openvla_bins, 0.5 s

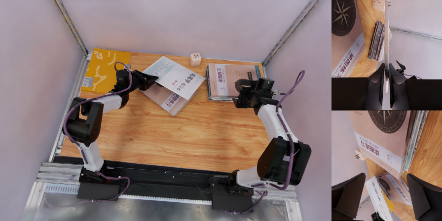R 359 -98 896, 5 -33 94, -3 94 33, 80. L -55 -165 914, 67 -51 55, 16 -62 -77, 4. Camera 921, 2 -41 -91

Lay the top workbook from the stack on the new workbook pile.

143 125 147 109 123 126 244 108 126 144 127 130 134 0
